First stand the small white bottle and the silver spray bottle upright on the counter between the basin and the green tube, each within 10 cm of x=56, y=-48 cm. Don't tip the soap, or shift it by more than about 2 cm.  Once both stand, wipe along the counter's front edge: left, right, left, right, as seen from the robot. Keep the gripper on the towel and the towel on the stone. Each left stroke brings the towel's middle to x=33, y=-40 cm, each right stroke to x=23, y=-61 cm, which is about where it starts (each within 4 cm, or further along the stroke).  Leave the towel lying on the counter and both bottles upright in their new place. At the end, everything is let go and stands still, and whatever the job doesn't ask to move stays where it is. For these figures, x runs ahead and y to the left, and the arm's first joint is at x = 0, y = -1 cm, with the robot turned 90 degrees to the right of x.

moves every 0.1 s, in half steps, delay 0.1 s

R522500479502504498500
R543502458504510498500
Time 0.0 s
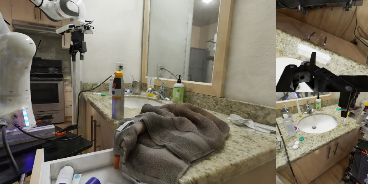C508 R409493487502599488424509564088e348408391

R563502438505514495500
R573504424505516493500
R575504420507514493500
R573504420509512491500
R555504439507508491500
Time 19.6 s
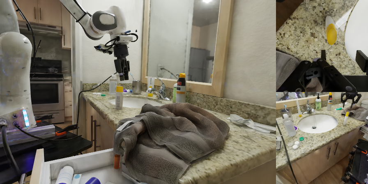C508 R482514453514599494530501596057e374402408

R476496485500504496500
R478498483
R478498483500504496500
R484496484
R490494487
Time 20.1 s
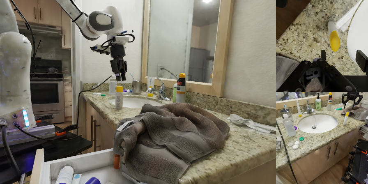C508 R478515452515599494532501595057e371402406

R495492489
R497494490
R499494490
R499494490
R499494490
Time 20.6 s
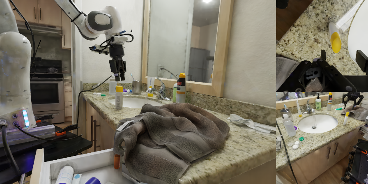C508 R478515451515599494532501595057e370402405

R499496494
R498498496
hold
hold
hold
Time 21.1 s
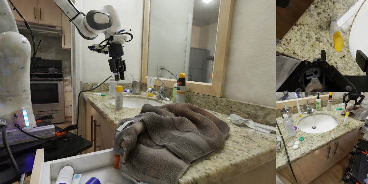C508 R477514451516598494532501595057e369402405

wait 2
R502530502
R500560502
R500580500
R502572498
R506566497496498502500
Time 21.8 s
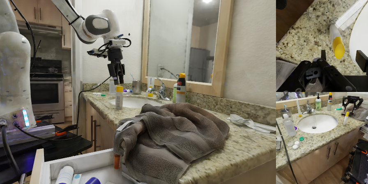C508 R476522451517598495532500595057e372402407

R510556497
R511550495
R509546495
R509540493
R509534493
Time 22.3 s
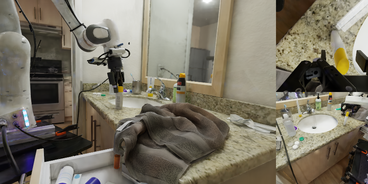C508 R476530452516598494531501595057e377402412

R509528493
R509526495
R507526495
R507526495
R507520495
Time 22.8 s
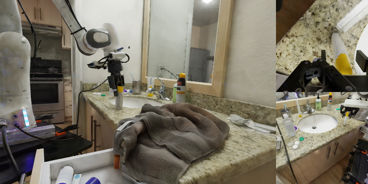C508 R476534452516598494530501595057e380402414

R507514495
R507508495
R507506495
R507504495
R506504499
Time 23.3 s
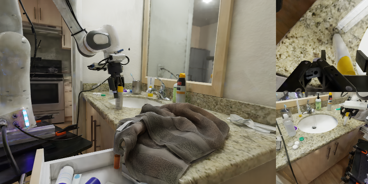C508 R476536451516598493531501595057e381402415

R504502503
R505500505
R503498506
R502498504
hold
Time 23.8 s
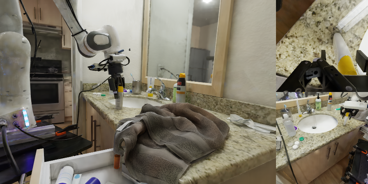C508 R477536451516598493531501595057e382402416

hold
hold
R498500498500498502460
R498500498500498502460
R498500498500498500460
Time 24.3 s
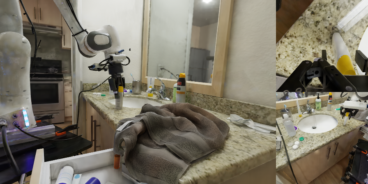C508 R477536451516599494531501595044e382402416

R500500498500498500460
R500500498500498500466
R500500498500498500477
R498500498500500500479
R498500500500500500479
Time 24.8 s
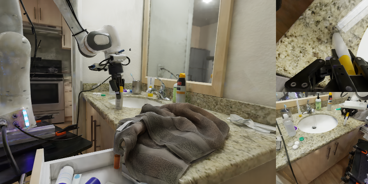C508 R477536451516599494530501595021e381402416

R498500500500500500479
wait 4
R512462502500486500490
R527426505500474500490
R554422511500468500490
R575430517502468500490
R583450520502468500490
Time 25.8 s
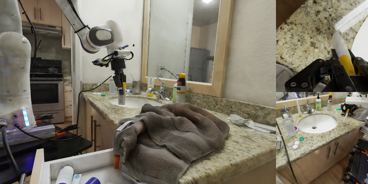C508 R483528452517598496517501599021e382402415

R591474519498470500490
R599492520496472500490
R605502521496472500490
R610504522494474501490
R614504522494474501490
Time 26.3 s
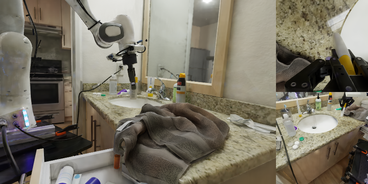C508 R498524456518598501498499600021e388404422

R614504522494474501490
R615502520496472500490
R615502518496472500490
R615502518496474502490
R613504520496474502490
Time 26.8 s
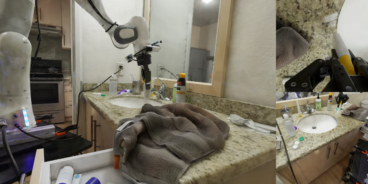C508 R516523459518598503481500598021e401410433

R616504522498474502490
R614506524498474500490
R610520522498474500490
R599530522500476500490
R585536520500480502490
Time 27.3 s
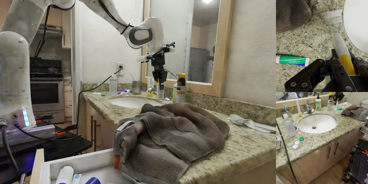C508 R533525462517598505465502594021e413418439

R566532514500484502490
R548532510500490502490
R533530508
R521528507
R517526506
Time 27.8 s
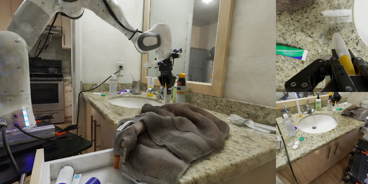C508 R540531464516599505459502591021e421425442

R515522506
R515520504
R515518504
R517518504
R517514504
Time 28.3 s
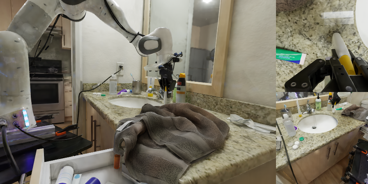C508 R540535464514599504458502591021e422427443

R517510504
R517506504
R517502504
R515502504
R515502504
R514502502
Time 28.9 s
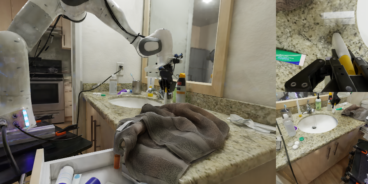C508 R541536464514599505458502591021e423428443

R512502502
R508502501
R504502501
hold
hold
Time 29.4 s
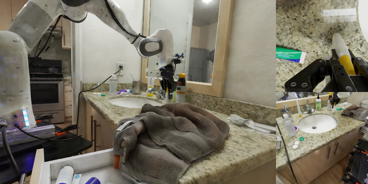C508 R543536464516599506459501591021e424428442

hold
R498502500500500500536
R498502500500500500536
R498502500500500500536
R498500498500500500527
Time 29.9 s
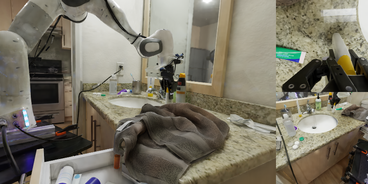C508 R543537465516599506459501591041e424429442

R498498498500500500517
R498496498500500500507
R498496498
R498496498
R498496498
R498496498
R498496498
R498496498
R498496498
R491452495
R485408492
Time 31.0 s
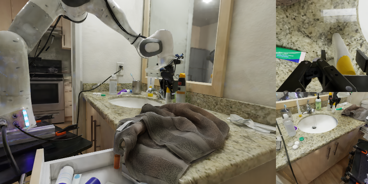C508 R543536465516598506459501591057e423427441

R475372479
R465352466
R462388440495504507500
R461434418493506509500
R463478402491508509500
